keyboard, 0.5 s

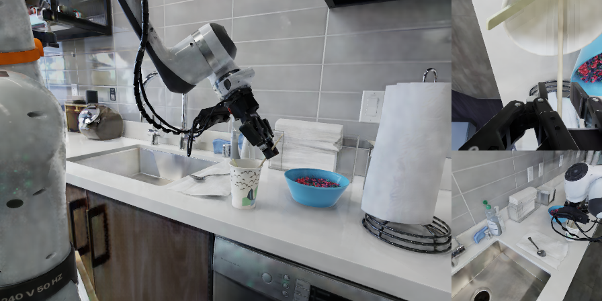R 117 143 626, 51 80 -31, 48 2 87, 31. Camera 294, 1 22 98, 100 -3 0

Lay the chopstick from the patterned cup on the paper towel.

> d3 r18 s2 x31
